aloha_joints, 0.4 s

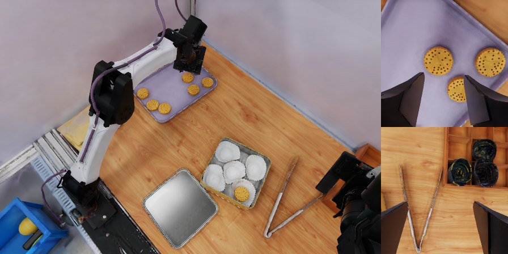R joints 20 100 99 -37 21 1, 468 -196 274, 82 -7 -57, 5 -98 19, 86. L joints 8 140 127 -45 -11 -18, 565 412 71, 48 26 -84, 49 -87 1, 54. Camera 156 2 764, 31 30 -90, 71 -71 0
[0.142, 2.448, 2.216, -0.784, -0.188, -0.310, 0.62, 0.349, 1.741, 1.736, -0.641, 0.360, 0.021, 1.00]

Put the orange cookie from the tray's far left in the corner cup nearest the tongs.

[0.150, 2.477, 2.269, -0.803, -0.217, -0.325, 0.61, 0.349, 1.741, 1.736, -0.641, 0.360, 0.021, 1.00]
